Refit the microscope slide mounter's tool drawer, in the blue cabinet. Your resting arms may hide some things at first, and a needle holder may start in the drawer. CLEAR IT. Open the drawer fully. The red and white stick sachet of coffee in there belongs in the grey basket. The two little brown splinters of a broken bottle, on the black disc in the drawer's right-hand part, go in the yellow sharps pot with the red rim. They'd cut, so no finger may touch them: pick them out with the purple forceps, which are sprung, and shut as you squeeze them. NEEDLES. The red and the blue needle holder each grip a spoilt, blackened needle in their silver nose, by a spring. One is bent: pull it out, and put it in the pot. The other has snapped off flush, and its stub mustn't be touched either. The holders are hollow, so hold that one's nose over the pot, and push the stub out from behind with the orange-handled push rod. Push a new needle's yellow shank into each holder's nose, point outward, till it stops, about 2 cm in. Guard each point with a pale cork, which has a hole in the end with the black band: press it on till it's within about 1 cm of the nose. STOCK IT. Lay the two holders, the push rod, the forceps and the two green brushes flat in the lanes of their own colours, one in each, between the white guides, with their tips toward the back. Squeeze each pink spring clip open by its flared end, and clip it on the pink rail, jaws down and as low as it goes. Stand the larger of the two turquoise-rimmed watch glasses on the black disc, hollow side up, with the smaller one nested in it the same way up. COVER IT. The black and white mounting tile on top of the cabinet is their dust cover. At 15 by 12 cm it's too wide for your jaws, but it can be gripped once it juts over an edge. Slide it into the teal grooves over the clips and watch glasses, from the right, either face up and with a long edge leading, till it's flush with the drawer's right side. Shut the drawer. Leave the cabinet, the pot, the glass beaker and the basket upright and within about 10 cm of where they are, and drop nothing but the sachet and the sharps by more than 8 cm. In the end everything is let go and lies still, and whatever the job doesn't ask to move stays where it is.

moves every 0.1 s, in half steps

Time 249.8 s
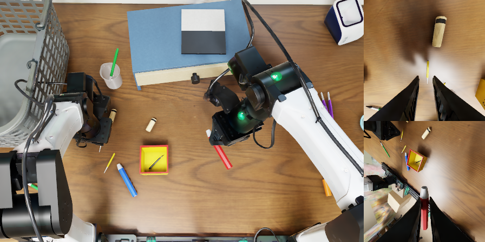C570 R520676302454587483577549542014 L444718316499600504599502485026

L506554474488502500500
L507548471487502501500
L504540470487502501500
L503532473488502500500
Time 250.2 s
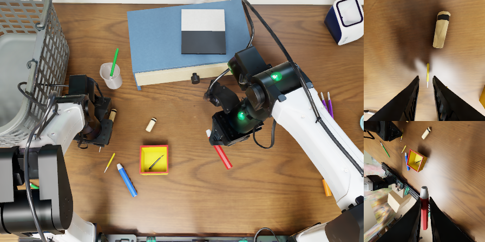C570 R520676302454587483577549542014 L444720316499600504599502485026

L504532475488502500500
L506532474488502500500
L506532474488502500500
L503524477490500499500
L503512489
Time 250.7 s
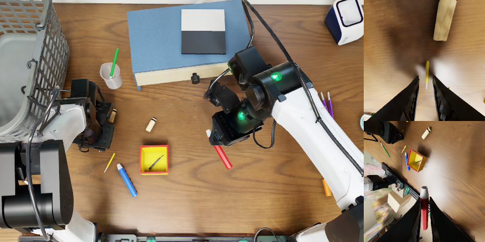C570 R520676302454587483577549542014 L444724313499600499599501485026

L503506496
L503506496
L502506495498500501474
L502506495498500501474
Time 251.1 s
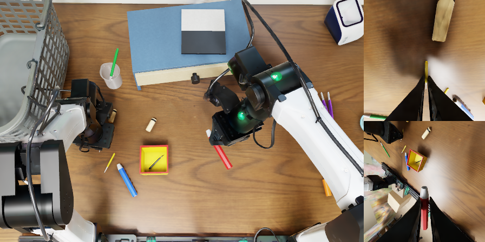C570 R520676302454587483577549542014 L444724314499600500599500485006

L500506496498500501493
L500504496
L500504496
L500504496
L500504496
L500504496
L500504496
L500504496
L500504496
L500504496
L500504496
L500504496
L500504496
L500504496
L500504496
L500504496
L500504496
R500502500492498514490 L510470506505512497497
R499504498482498529490 L522436515511522496497
